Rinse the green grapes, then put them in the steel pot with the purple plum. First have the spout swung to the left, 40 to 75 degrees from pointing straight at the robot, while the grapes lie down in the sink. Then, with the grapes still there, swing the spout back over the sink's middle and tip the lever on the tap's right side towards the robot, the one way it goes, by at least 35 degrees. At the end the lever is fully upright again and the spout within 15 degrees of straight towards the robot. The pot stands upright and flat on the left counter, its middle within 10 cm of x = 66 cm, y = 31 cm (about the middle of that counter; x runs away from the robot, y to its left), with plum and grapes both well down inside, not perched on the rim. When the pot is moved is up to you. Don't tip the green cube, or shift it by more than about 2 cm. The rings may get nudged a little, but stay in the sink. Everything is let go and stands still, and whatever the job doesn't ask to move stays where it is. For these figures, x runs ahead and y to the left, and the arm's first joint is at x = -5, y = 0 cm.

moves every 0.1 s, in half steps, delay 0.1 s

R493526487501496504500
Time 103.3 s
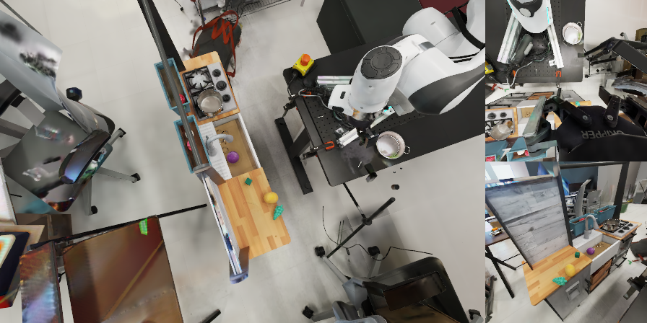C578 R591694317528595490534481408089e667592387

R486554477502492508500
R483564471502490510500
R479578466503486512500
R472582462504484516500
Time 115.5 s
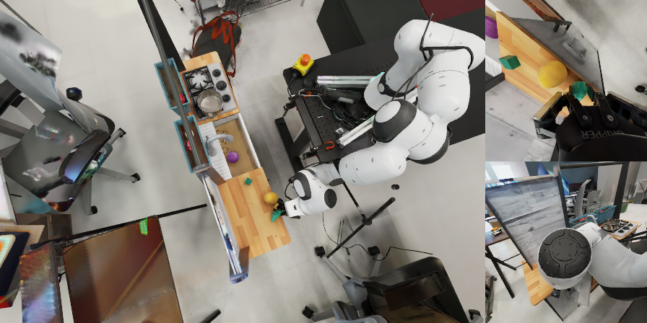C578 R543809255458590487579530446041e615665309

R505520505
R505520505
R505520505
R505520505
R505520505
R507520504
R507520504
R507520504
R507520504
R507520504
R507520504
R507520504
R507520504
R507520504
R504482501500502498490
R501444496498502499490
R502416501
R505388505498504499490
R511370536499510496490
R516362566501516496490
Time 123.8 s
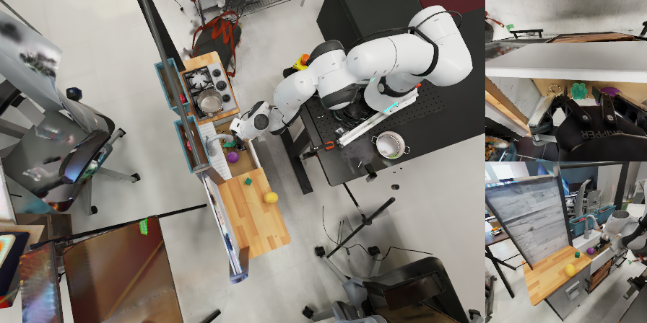C578 R488833349464593501530513406063e574687365

hold
R504500501
R504500501
R504500501
R504500501
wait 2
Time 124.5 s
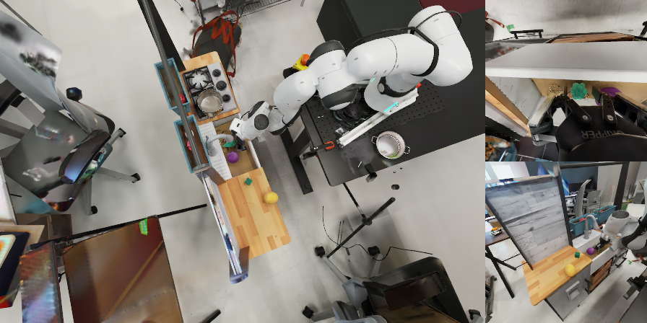C578 R488833349464593501530513405063e574687365

hold
hold
hold
hold
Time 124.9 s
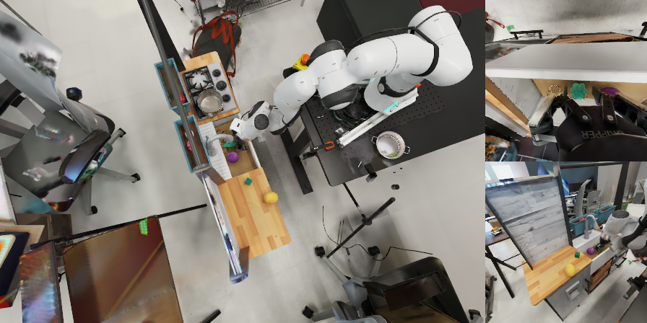C578 R488833349464593501530513405063e574686364

hold
R509464502
R520430505500502500500
R523402501
R526388496497502503500
R518370508495492503500
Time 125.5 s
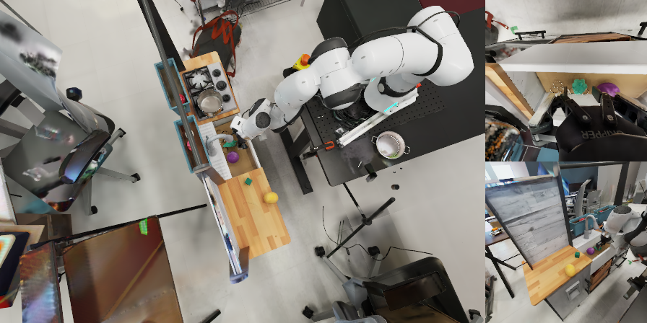C578 R489825350463593502529514405063e573678362

R510358522493484504500
R498360552492474500500
R488364577492466500500
R490386585488460495490
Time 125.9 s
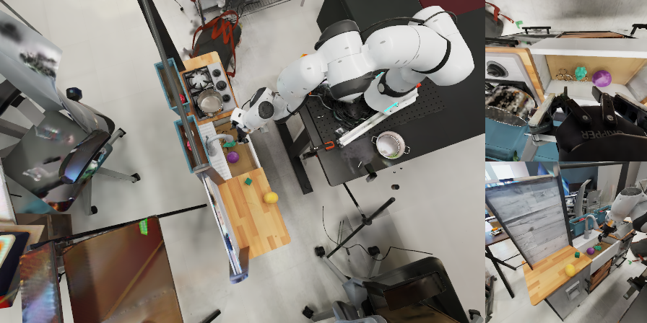C578 R488806353462592498535513407063e574662366

R492406591490456492490
R479410581488454493485
R461408576486454495493
R446422567485458499489
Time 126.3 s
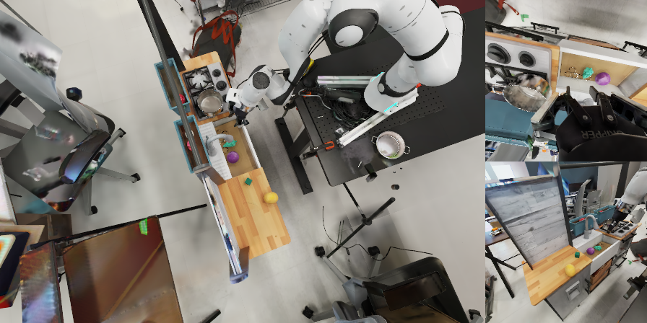C578 R488793368468594489552508415049e576651398

R442444556486466501495
R444472539486474501495
R444492524486480501500
R441498519488486503500
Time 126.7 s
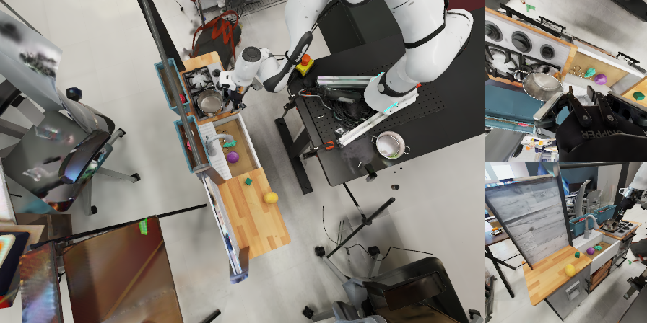C578 R484783378473594481566504425041e584652420

R439500521489490505500
R441500527491492504500
R444500530491494504500
R446498532491496504500
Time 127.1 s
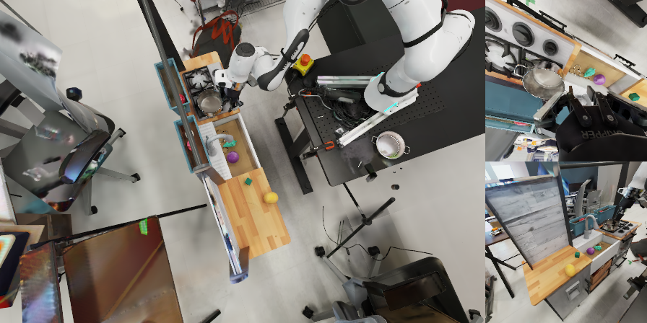C578 R481783379476594477571501430040e585656424

R448498531491496504500
R450498531491496504500
R451496528491496504500
R457496525491500506500
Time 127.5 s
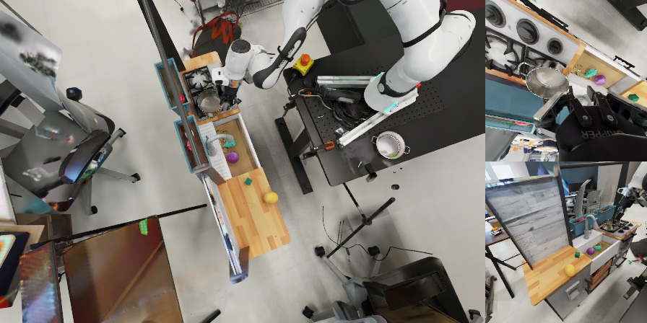C578 R479783381477594476574500433040e585659425

R460498522491502506500
R466498521491502506500
R466496519491502506500
R466496519493502506500
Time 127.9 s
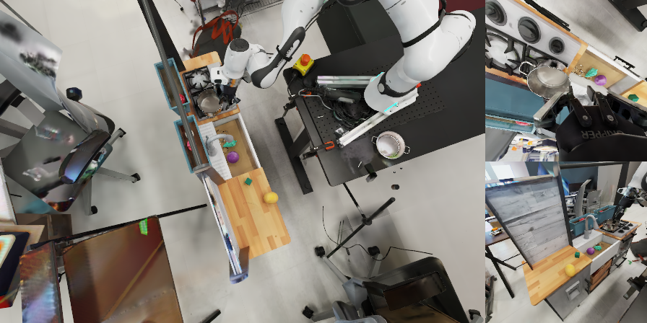C578 R478784382478594475574500433040e585661426

R466494521493502506500
R470496520495502505500
R479500514
R489502507
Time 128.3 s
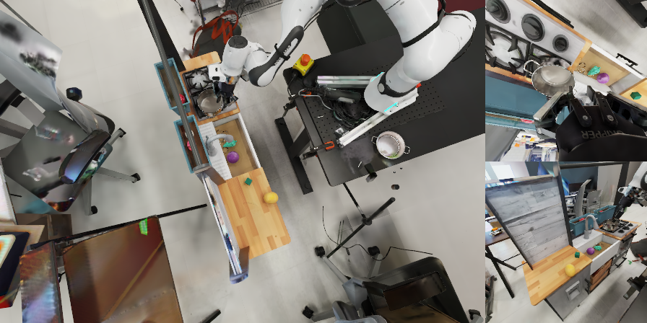C578 R474783384475593473574500432040e585662427

R496502499
R499500496
R501498498
R502496500
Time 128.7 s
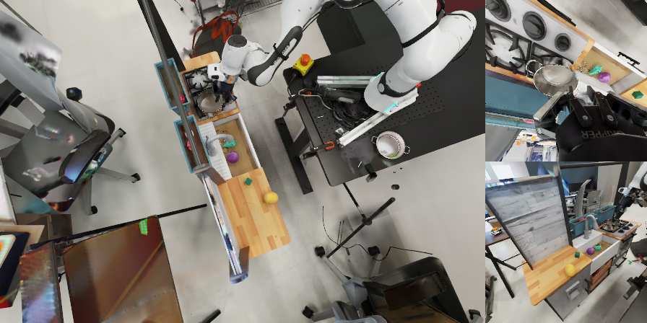C578 R473783384475593472574500432040e585664427

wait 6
R495522497
R490540492
R488544493500502500500
R483554488
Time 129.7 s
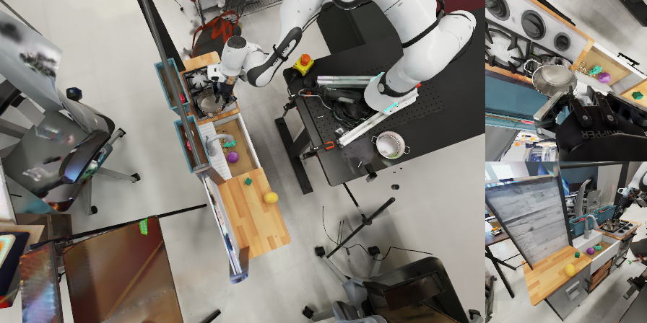C578 R473785383475593473574500433040e585665426

R481554488
R479554491
R480548493
R483540496
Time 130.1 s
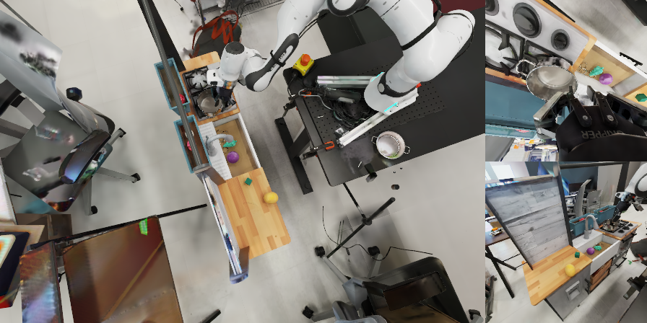C578 R472790381476593473574499433040e583669424

R484536496
R484534496
R486532495
R486534495
